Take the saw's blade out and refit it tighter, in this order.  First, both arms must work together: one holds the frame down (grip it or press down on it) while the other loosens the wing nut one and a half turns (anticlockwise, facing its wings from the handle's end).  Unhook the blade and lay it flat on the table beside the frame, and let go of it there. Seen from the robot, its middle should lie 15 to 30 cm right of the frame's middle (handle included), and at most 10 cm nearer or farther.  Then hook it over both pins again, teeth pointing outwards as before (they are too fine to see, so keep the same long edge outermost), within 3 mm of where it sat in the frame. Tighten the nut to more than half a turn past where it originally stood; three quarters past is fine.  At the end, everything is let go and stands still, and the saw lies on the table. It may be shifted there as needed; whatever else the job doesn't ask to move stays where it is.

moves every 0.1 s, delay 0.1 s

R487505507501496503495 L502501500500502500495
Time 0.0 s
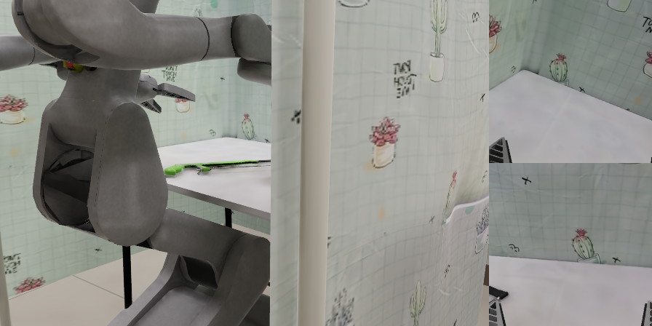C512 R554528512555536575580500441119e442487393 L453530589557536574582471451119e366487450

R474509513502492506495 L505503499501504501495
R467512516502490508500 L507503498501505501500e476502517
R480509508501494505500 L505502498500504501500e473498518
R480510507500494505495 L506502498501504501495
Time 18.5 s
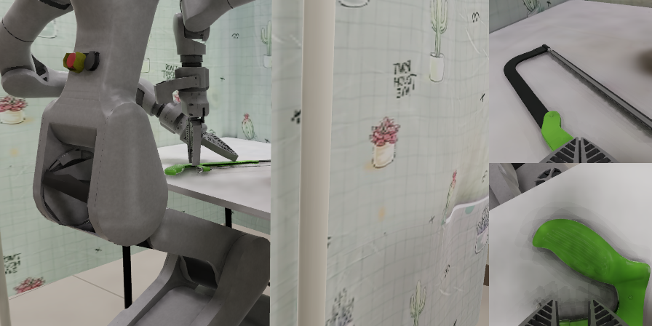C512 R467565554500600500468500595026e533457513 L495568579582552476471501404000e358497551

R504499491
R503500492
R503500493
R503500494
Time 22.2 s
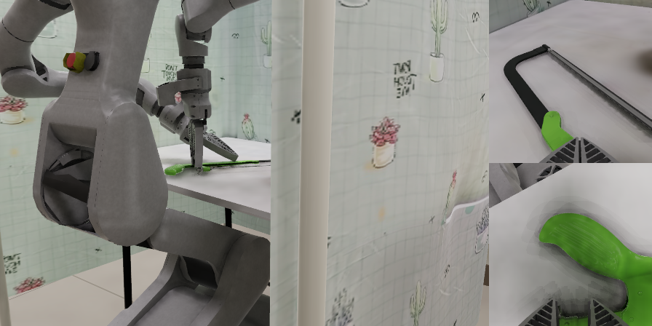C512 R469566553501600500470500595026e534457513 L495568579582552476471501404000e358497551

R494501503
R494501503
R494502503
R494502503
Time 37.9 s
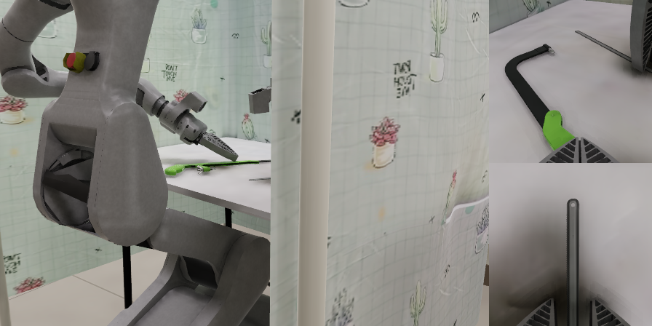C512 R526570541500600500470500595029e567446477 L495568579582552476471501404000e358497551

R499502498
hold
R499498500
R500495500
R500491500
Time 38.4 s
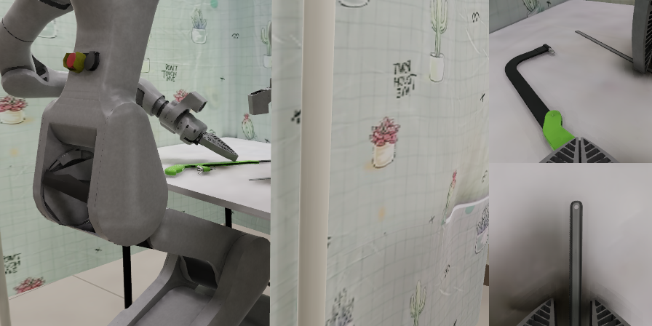C512 R526571540500600500470500595029e566446477 L495568579582552476471501404000e358497551

R499488501
R499488502
R499488503
R499491502
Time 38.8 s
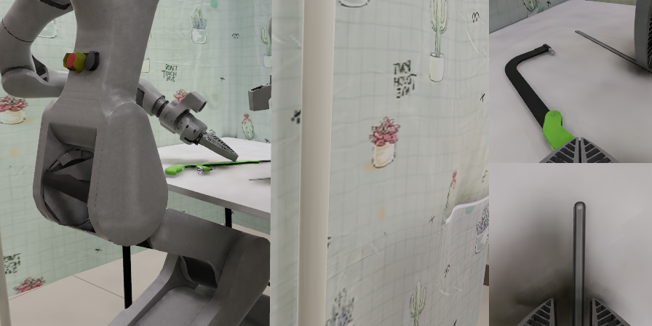C512 R526568540501600499470501595029e567444476 L495568579582552476471501404000e358497551

R498494502
R498496502
R498497502
R498497502
R499497502
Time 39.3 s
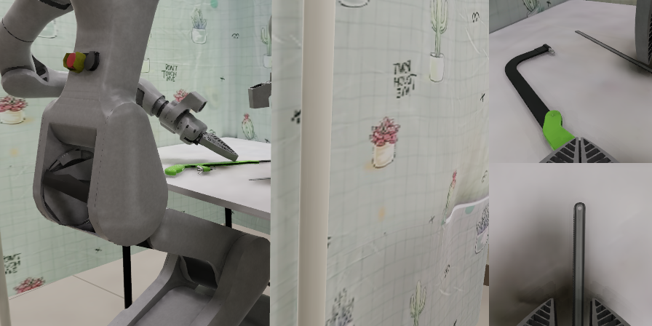C512 R526567540501600499469501595029e567444476 L495568579582552476471501404000e358497551

R499497501
R499498501
hold
hold
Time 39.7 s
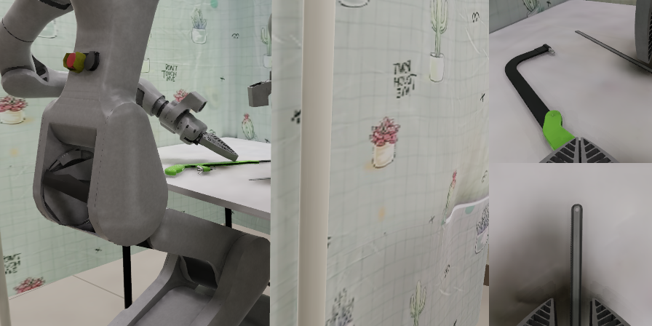C512 R526566540500600500470500595029e567443476 L495568579582552476471501404000e358497551

hold
R502504502500500501495
R503507503500500501495
R503509503
R502508501
R501508500
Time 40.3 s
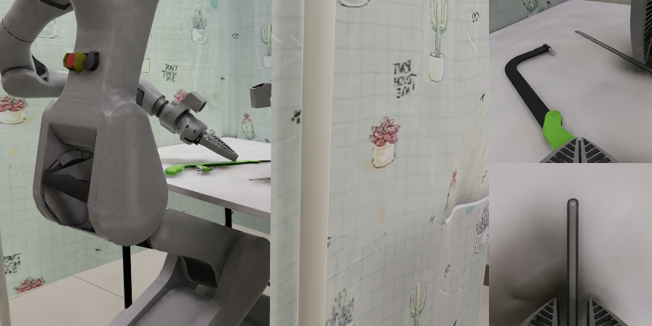C512 R527567541499600500470500595024e567444476 L495568579582552476471501404000e358497551

R500508499
R500509498
R501508498
R501507498
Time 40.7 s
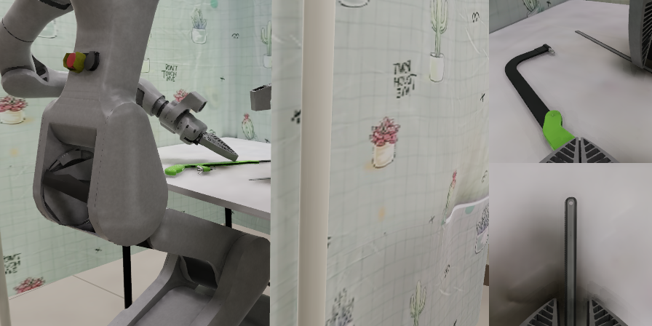C512 R527569542499600500470500595024e567445476 L495568579582552476471501404000e358497551

R501507499
R501507498
R501506498
R500504498
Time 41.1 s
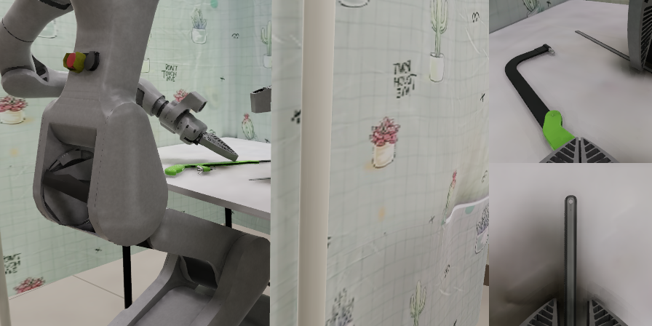C512 R527570542499600500470500595024e567446477 L495568579582552476471501404000e358497551

R501504499
R501504499
R501503498
R500502498
hold
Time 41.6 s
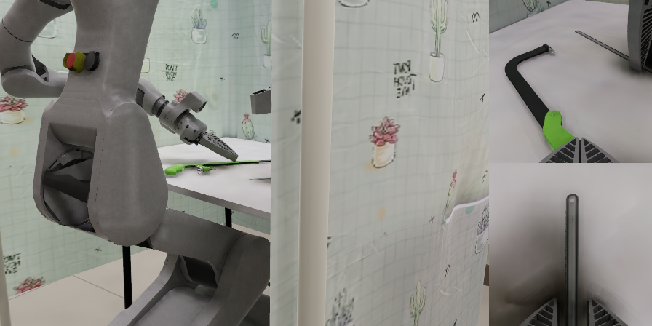C512 R527571541499600500470500595024e567446477 L495568579582552476471501404000e358497551

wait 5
R500500500500500499495
R500500500500500499495
R501500500500500500490
R502500501500501500491
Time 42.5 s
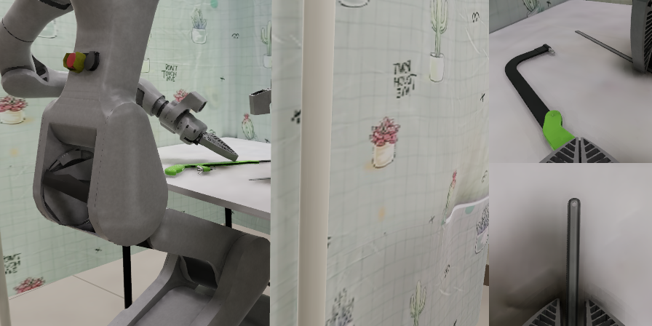C512 R526571541500600500469500595019e566446477 L495568579582552476471501404000e358497551

R502500501500501500493
R501500500500501500495
R501500500500500500495
R501500500500500500495
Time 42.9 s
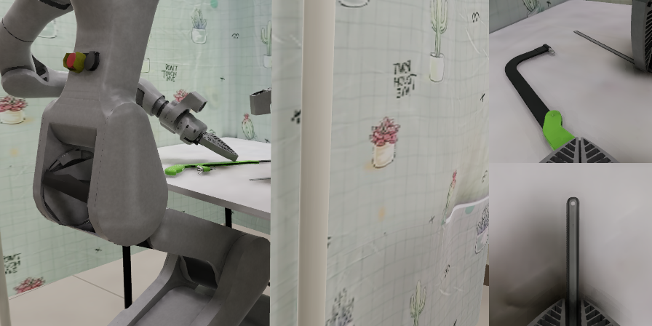C512 R527571541500600500469500595010e566446477 L495568579582552476471501404000e358497551

R500498500500500500505
R500496500
R500493501
R500490501
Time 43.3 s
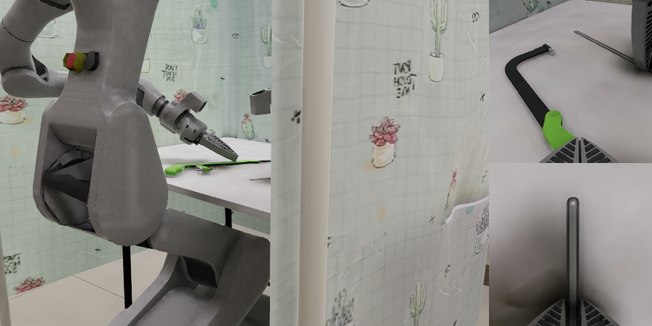C512 R527571541500600499469500595009e567446477 L495568579582552476471501404000e358497551

R500486502
R500484503
R500484503
R500484503
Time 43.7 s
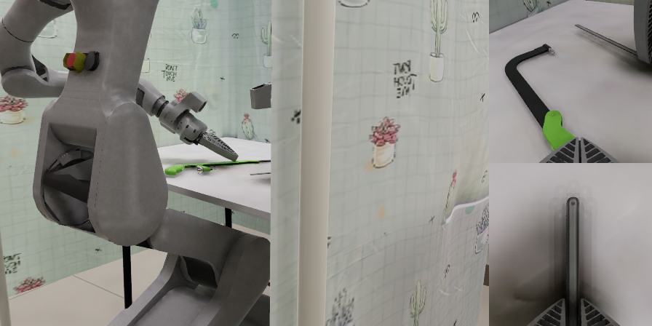C512 R527567541500600499469501595009e567444476 L495568579582552476471501404000e358497551

R499489502
R499494502
R499496502
R499497502
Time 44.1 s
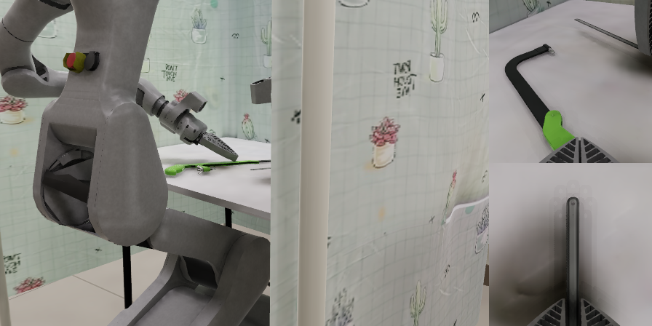C512 R527564541500600499470501595009e567443475 L495568579582552476471501404000e358497551

R498497502
R498497502
R499497501
hold
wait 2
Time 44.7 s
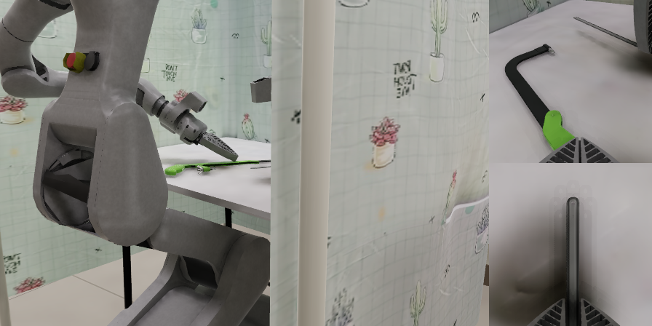C512 R527564541500600500469500595009e567442476 L495568579582552476471501404000e358497551

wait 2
R488500509
R476500518
R472503521
R474505520
R474505520
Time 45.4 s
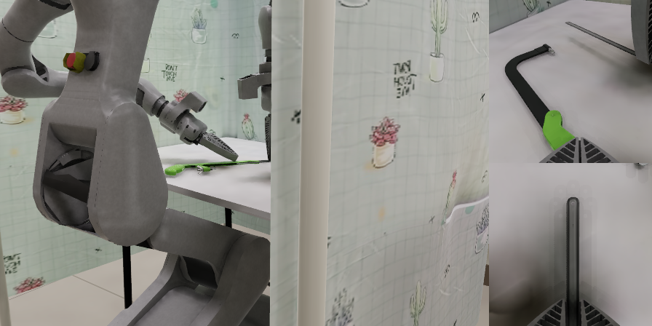C512 R517562548499600500468499595009e563443484 L495568579582552476471501404000e358497551

R477504518
R485504512
R489504510
R489504509
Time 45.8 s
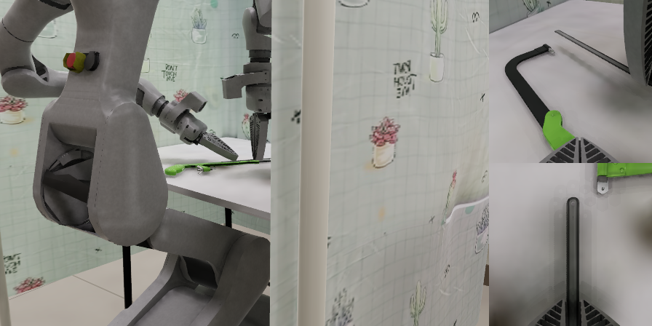C512 R508563555499600500468500595009e557446493 L495568579582552476471501404000e358497551

R490503509
R493503507
R496503505
R497504503
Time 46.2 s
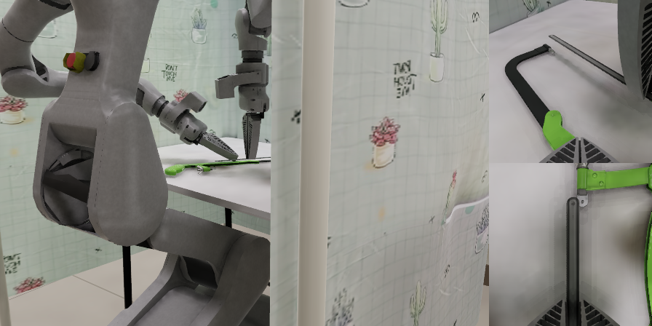C512 R504563558499600500468500595009e555447497 L495568579582552476471501404000e358497551

R498505503
R499505503
R500506502
R501507501e496499504
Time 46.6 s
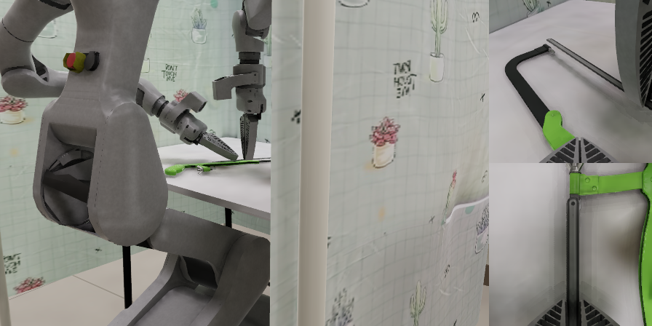C512 R502564560499600500467500595009e553448498 L495568579582552476471501404000e358497551

R501508501e497499503
R504507501
R504504501
R504503500
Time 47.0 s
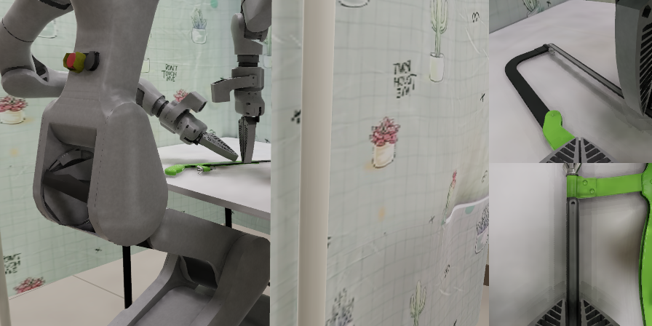C512 R501566560499600500468500595010e552448499 L495568579582552476471501404000e358497551

R504503500
R504503500
R503502501
R502502501
R501501500
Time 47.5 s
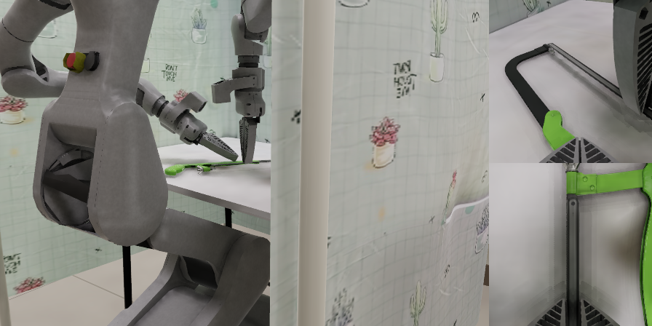C512 R502566560499600500468500595010e552448499 L495568579582552476471501404000e358497551

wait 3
R501501499
R502501498
R502500499
hold
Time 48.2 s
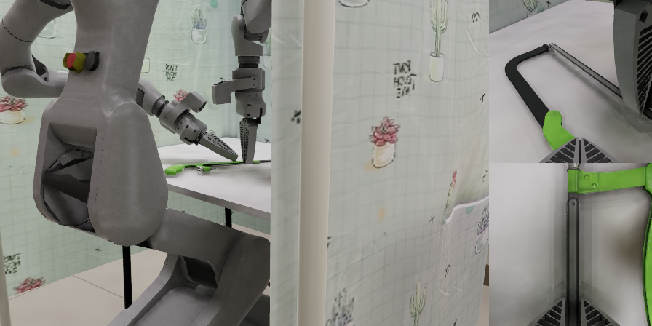C512 R502566559500600500469500595010e552448499 L495568579582552476471501404000e358497551

R501501500
R501502500
R501503501
R501503501
R500504501
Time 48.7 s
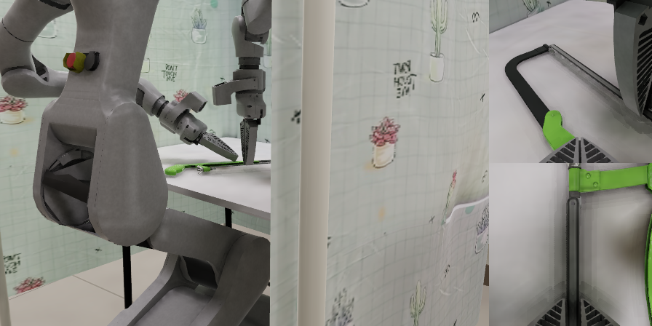C512 R503567559499600499469500595010e552449499 L495568579582552476471501404000e358497551

R500504500
R501503500
R501502500
R501502500
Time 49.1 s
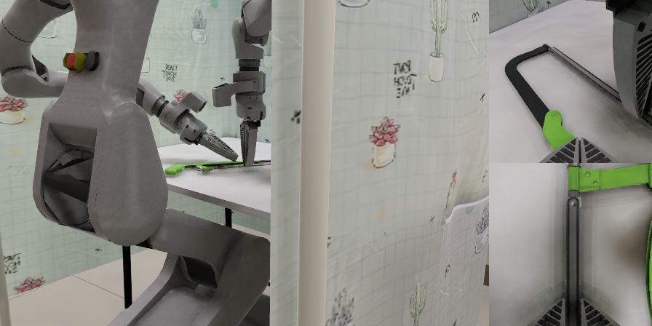C512 R503568559499600500469500595010e552449499 L495568579582552476471501404000e358497551

R501503500
R501503500
R501503500
R501503500
R501503500
R501503500
R501503500
R501503500
R501503500
R501503500
R501502500
R501502500
R501503500
R501503500
R501502500
R501502500
R501501500
R500499500
R500499501
R501500502
R501501501
R501502501
R500502501
R500502500
hold
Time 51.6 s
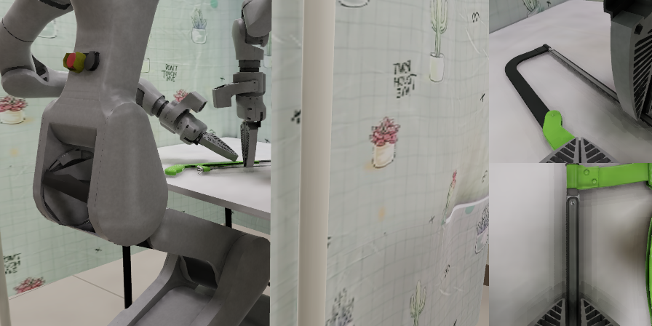C512 R503569560499600500470500595010e552450500 L495568579582552476471501404000e358497551

R500502500
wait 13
R500502500501500500515
R500502500501500500515
R500501500500500500511
